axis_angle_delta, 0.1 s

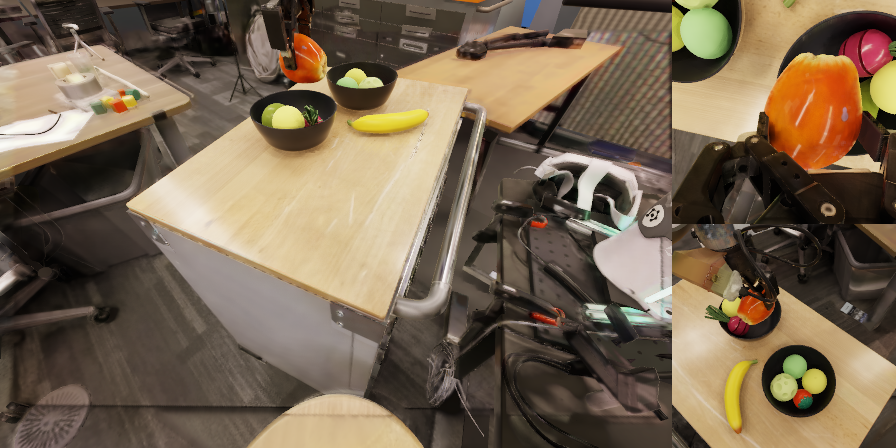R 666 -35 146, 6 -21 -98, -10 97 -21, 72. Camera 370 446 305, 29 -61 -74, -91 -41 -2

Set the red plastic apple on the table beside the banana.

position: -0.2 0.3 0.3; rotation: -0.04 0.86 0.50 2.0; gripper: 3.2
